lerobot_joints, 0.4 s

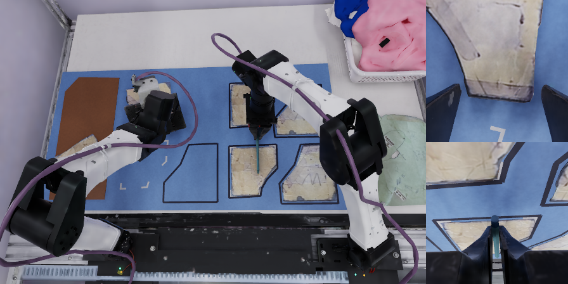R joints 34 130 108 -72 -3 34, 313 -58 37, -10 2 -100, 0 -100 -2, 6. L joints -23 92 44 -5 -26 -30, 355 225 32, 66 20 -72, 29 -96 0, 88. Camera 4 6 849, 33 7 -94, 3 -100 -7
{"right_j1.pos": 34.5, "right_j2.pos": 130.1, "right_j3.pos": 108.1, "right_j4.pos": -71.7, "right_j5.pos": -2.7, "right_j6.pos": 33.8, "right_grip.pos": 7, "left_j1.pos": -22.8, "left_j2.pos": 91.7, "left_j3.pos": 44.2, "left_j4.pos": -4.9, "left_j5.pos": -26.5, "left_j6.pos": -29.9, "left_grip.pos": 100}

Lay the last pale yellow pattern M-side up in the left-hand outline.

{"right_j1.pos": 34.5, "right_j2.pos": 131.6, "right_j3.pos": 106.6, "right_j4.pos": -70.8, "right_j5.pos": -2.3, "right_j6.pos": 33.9, "right_grip.pos": 0, "left_j1.pos": -22.8, "left_j2.pos": 91.7, "left_j3.pos": 44.2, "left_j4.pos": -5.1, "left_j5.pos": -26.5, "left_j6.pos": -29.9, "left_grip.pos": 100}
